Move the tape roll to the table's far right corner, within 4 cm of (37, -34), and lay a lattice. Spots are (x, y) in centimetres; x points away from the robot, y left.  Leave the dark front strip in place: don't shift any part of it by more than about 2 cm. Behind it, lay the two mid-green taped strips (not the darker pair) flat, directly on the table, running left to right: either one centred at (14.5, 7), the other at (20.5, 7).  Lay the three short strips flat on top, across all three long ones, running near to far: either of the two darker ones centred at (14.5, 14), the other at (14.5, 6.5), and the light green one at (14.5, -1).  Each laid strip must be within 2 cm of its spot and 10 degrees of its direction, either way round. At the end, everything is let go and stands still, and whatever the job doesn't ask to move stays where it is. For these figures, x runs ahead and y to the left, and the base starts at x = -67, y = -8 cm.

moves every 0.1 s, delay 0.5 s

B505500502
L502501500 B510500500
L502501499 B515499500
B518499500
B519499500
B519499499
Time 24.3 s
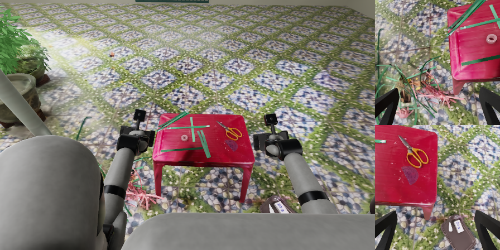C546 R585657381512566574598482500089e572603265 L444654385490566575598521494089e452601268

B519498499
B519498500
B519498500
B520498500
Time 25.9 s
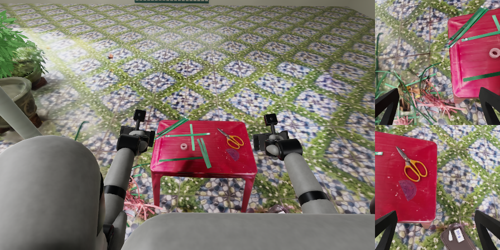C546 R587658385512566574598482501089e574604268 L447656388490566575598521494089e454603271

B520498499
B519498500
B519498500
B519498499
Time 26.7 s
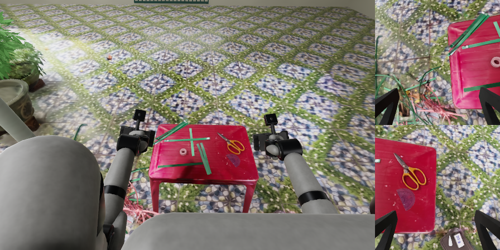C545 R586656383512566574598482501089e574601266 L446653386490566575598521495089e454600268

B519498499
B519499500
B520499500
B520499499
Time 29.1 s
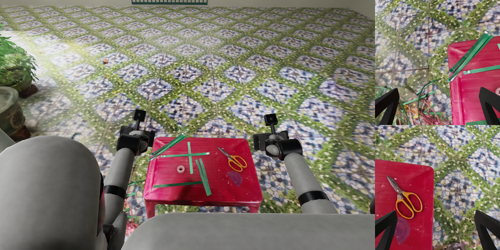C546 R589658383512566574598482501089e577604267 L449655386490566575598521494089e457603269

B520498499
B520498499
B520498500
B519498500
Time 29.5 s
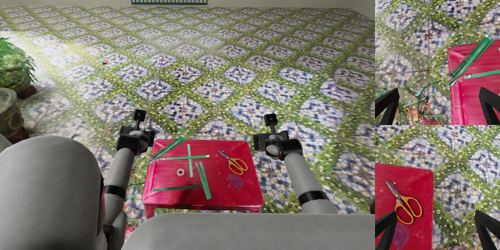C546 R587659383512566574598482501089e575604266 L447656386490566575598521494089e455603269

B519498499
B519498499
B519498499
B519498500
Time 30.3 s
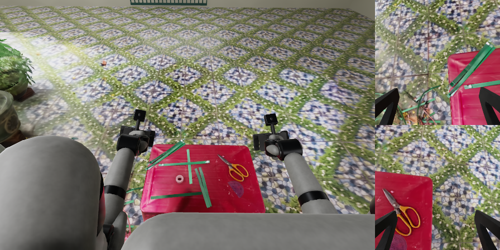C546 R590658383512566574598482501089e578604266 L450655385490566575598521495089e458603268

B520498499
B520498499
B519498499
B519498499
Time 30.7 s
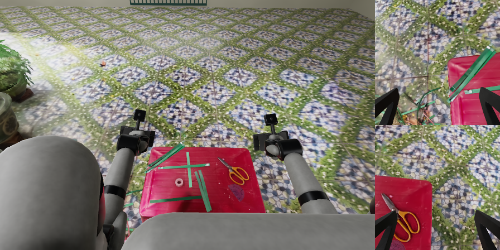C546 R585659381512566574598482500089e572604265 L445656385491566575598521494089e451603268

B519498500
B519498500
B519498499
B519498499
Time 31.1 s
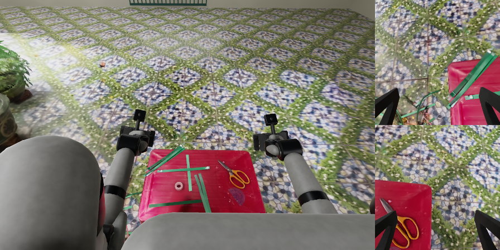C546 R587662381512566574598482501089e575607264 L447659384490566575598521495089e455606267

B519498499
B520498499
B520498500
B520498500
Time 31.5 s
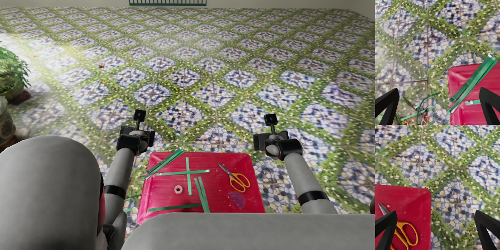C546 R585655387512566574598482500089e572600270 L444652391490566575598521494089e452599274

B519498499
B519499499
B519499499
B519499499
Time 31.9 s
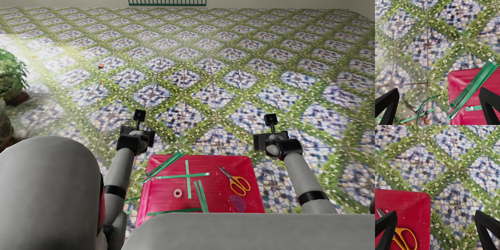C546 R588662384512566574598482501089e576607267 L448659386490566575598521495089e456606269

B519498499
B519498499
B519498500
B519498500
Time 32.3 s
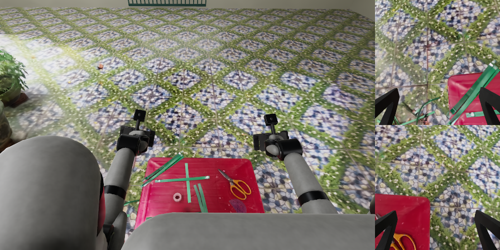C546 R585657385512566574598482501089e573602268 L445654388490566575598521495089e453601271

B520498499
B520498499
B520498499
B519498499
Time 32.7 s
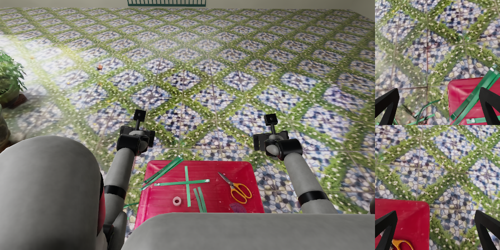C547 R588659378512566574598482500089e575604261 L448656382490566575598521494089e455603264

B519498499
B519498500
B519498500
B519498499
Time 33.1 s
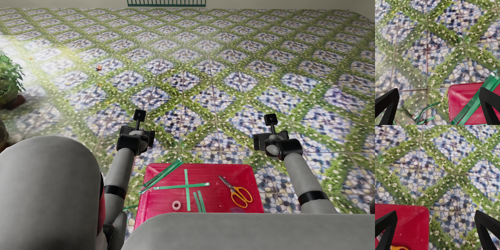C546 R589659383512566574598482501089e577604266 L448656386490566575598521495089e456603269

B519498499
B519499499
B519499500
B520499499
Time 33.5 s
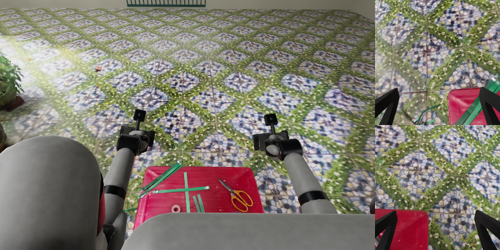C546 R589657378512566574598482500089e576602262 L449654382490566575598521494089e456601265

B520498499
B520498499
B519498499
B519498500
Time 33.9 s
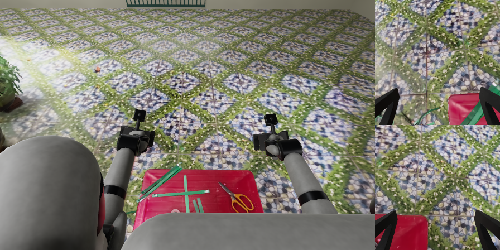C546 R591660379512566574598482501089e578605262 L450657382490566575598521494089e458604265

B519498500
B519498499
B519498499
B519498499
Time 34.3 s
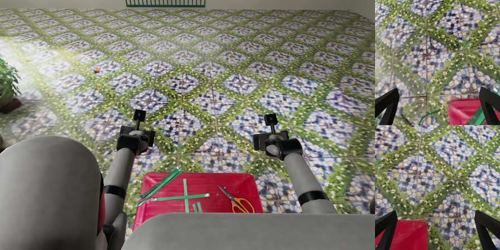C546 R588658383513566574598482499089e574603266 L448655388491566575598521493089e454602271

B519498499
B519498500
B520498500
B520498499
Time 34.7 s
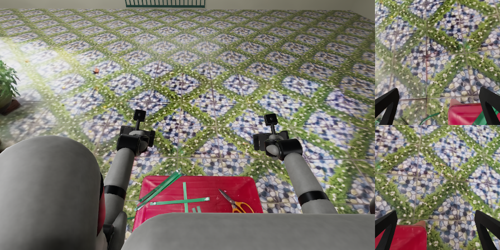C546 R588659382513566574598482500089e574605266 L448656387491566575598521493089e454604269

B520498499
B519499499
B519499499
B519499500
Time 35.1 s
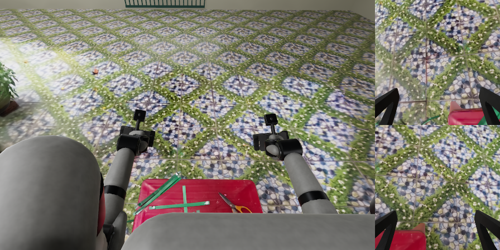C547 R591661388511566574598482502089e580606271 L451658389489566574598521496089e460605272

B519498500
B519498499
B519498499
B519498499
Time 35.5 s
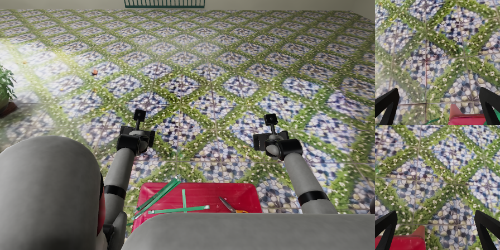C547 R589662377512566574598482500089e576608260 L448660380490566575598521494089e456607263

B519498499
B515498500
B510499500
B505499500
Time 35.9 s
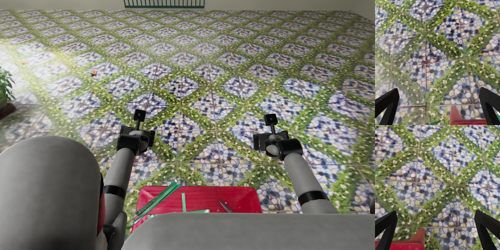C545 R588655385512566574598482501089e576601268 L448652388490566575598521495089e456600271

hold
hold
R500507500e500507500 L500507500e500507501
R500514500e500514500 L500514501e500514501
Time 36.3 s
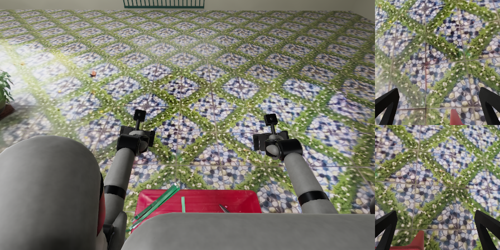C546 R592659381511566574598482501089e580605264 L452656384490566575598521495089e460604266

R501520500e500519500 L500522500e501519501
R500522499e500521500 L500524499e500521500
R500522500e501524500 L501522500e500524500
R500522500e500523500 L500522501e500523500
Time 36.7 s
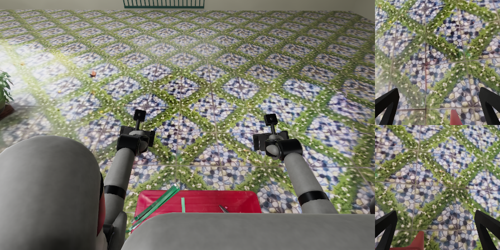C546 R587659382512566574598482501089e575605266 L447656385490566575598521495089e455604268

R500521501e500523500 L500522501e500523500
R500521501e500523500 L500523500e500523500
R500521500e500522500 L500523500e500522500
R500521500e500522500 L500522500e500522500
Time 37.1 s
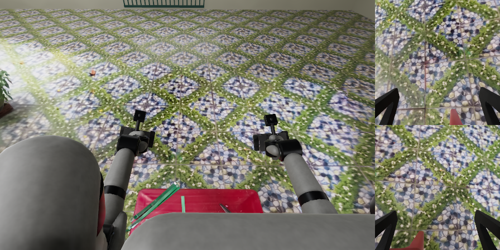C546 R589661383512566574598481501089e576606266 L448658386490566574598521494089e456605269

R500521500e500522500 L500522500e500522500
R500521500e500522500 L500523500e500522500
R500521501e500522500 L499522500e500522500
R499520501e500522500 L499523500e500522500
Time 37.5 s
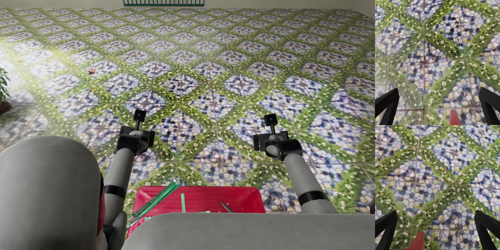C546 R587658383511566574598481502089e575603266 L446655385489566574598521495089e455602268

R500521500e500523500 L500523500e500523500
R500522500e500523500 L500523500e500523500
R500521500e500522500 L500523500e500522500
R500522500e500522500 L500522500e500522500
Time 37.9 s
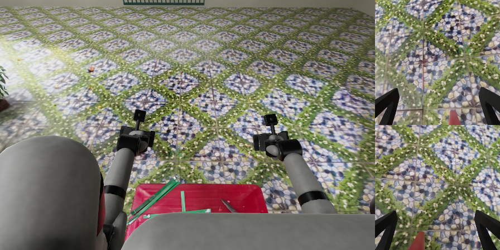C546 R587660383512566574598481501089e575605266 L447657386490566574598521494089e455604269

R500522500e500522500 L500522500e500522500
R500522500e500522500 L500523500e500522500
R500522500e500523500 L500522500e500522500
R500522500e500523500 L500523500e500522500
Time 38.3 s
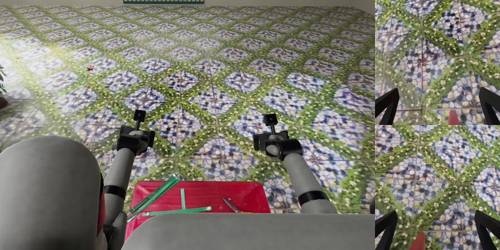C546 R585659380513566574598481499089e571604264 L445656385491566575598521493089e451603268

R500522500e500523500 L500523500e500523500
R500522500e500522500 L500522500e500522500
R500522500e500522500 L500522500e500522500
R500522500e500522500 L500522500e500522500
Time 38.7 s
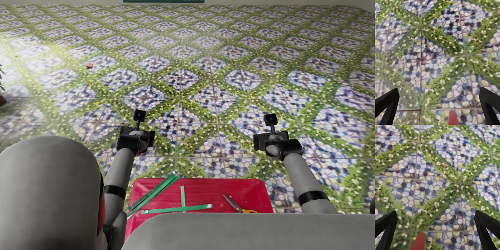C546 R588659383512566574598481500089e575604266 L448656387490566575598521494089e455603269

R500522500e500522500 L500523500e500522500
R500522500e500523500 L500522500e500522500
R500523500e500523500 L499523500e500522500
R500516500e500517500 L499517500e500516500
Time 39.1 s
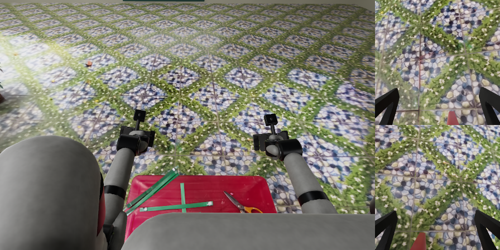C547 R584662383512566574598481501089e572607266 L444659385490566574598521495089e452606268

R500510500e501510500 L500511500e500510500
R500506500e501506500 L500506500e500506500
R500505500e501506500 L500506499e500505500
R500504500e501506500 L500506500e499506500
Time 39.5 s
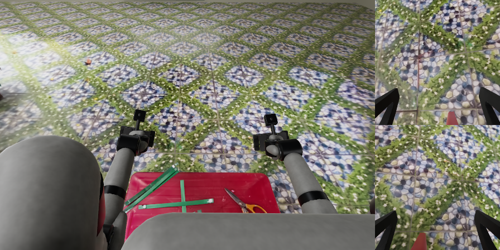C546 R588658383512566574598481501089e576602267 L448655386490566574598521495089e456601269

R501504500e500506500 L500506500e499506500
R500504500e500505500 L500505500e500505500
R500504501e500505500 L499505500e499506500
R500503501e501506500 L500506500e499506500
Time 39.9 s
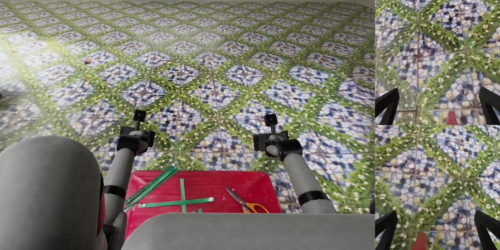C546 R588658382512566574598481501089e576603266 L448655385490566574598521495089e456602268

R500505500e501506500 L500506500e500506500
R500503501e500505500 L500505500e500505500
R500503501e500505500 L499504500e499505500
R500504500e501506500 L500505500e499506500
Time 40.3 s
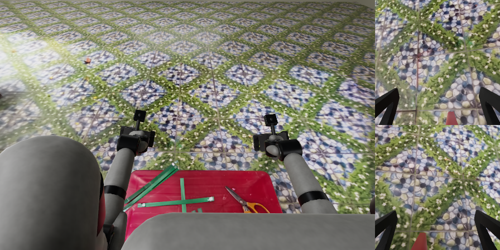C546 R585662382512566574598481500089e572607266 L445659386490566574598521494089e452606269

R500505500e501507500 L500505500e499507500
R500505500e500507500 L500506500e499507500
R500503501e500505500 L500504501e500505500
R500502501e501504500 L500504500e500504500
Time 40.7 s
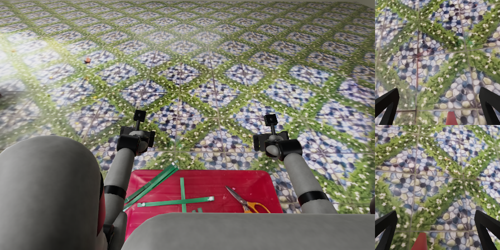C546 R585662382512566574598481500089e572607266 L445659386490566574598521494089e452606269

Re501504500 L500503500e499504500
R500502500e501504499 L500503500e499504500
R500502500e501504500 L500503500e499504500
Re501504500 L500503500e499504500
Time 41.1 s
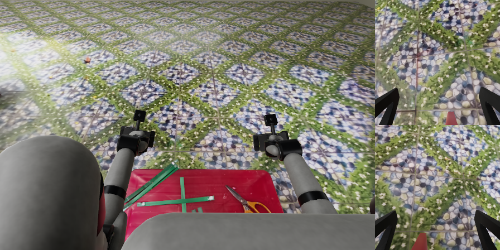C546 R591662379513566574598481500089e577607262 L451659383491566574598521494089e457606266

R500502500
R500502500
R500502500
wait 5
R488503490499495500477
R477504481497490501477
R470507474496487501489
R484508480496493500500
R483507481496493500500
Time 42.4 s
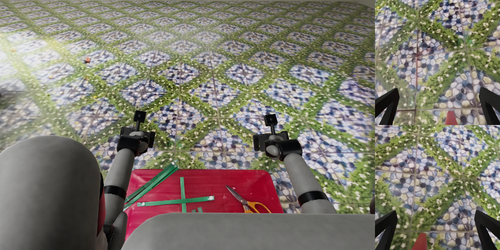C546 R591662379513566574598481500089e578607261 L451660383491566574598521494089e457606266

R476504478496490501500
R469502476497487501500
R483507480497492500500
R483508480496492500500
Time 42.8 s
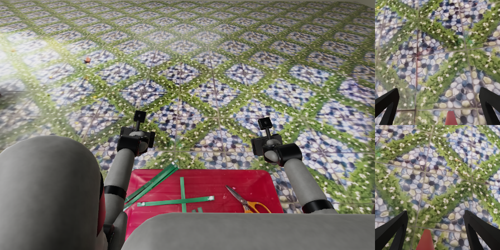C546 R582663372503568573598482512065e581608256 L451660383491566574598521494089e457606266

R477504478496490500500
R470503475496488500500
R482505481497492500500
R484506481497492499500
